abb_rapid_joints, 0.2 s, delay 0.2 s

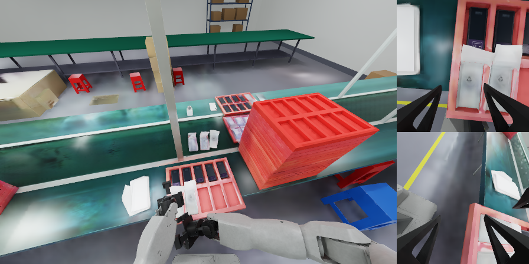R joints -28 -31 91 97 11 -10 20, 259 160 54, -1 75 -66, 84 37 40, 86. L joints -21 10 -11 -111 52 51 -53, 394 206 83, 39 12 -91, 29 -96 0, 83. Torso joints -167. Base. Camera 158 59 883, 69 0 -72, 0 -100 0
T_ROB_R: MoveAbsJ [-28.4,-30.5,90.6,96.6,11.2,-10.5,20.4], vmax, fine, tool0;
T_ROB_R: g_MoveTo 85.7;
T_ROB_L: MoveAbsJ [-20.8,9.8,-10.5,-111.2,52.1,51.0,-53.2], vmax, fine, tool0;
T_ROB_L: g_MoveTo 82.7;
Set_torso [-167.1];
Set_base [0.0,0.0,0.0];

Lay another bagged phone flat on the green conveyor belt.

T_ROB_R: g_MoveTo 86.3;
T_ROB_L: g_MoveTo 82.0;
Set_base [0.6,-2.0,-2.3];
